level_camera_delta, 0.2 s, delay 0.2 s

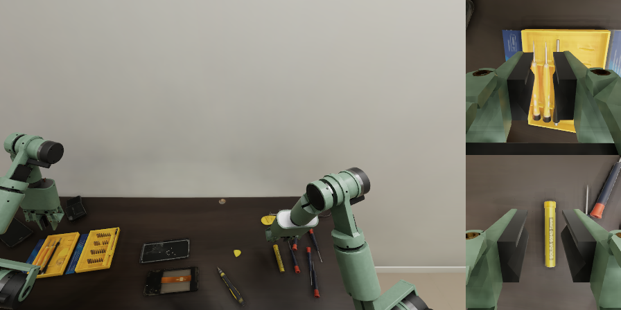R 150 624 394, -4 94 33, 100 1 9, 25. L -610 638 447, -23 97 -3, 96 23 14, 14. Base. Camera 737, 0 61 80, 100 -1 0

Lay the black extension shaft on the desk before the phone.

R500500500500500500499 L505548497500500500499 B500500500
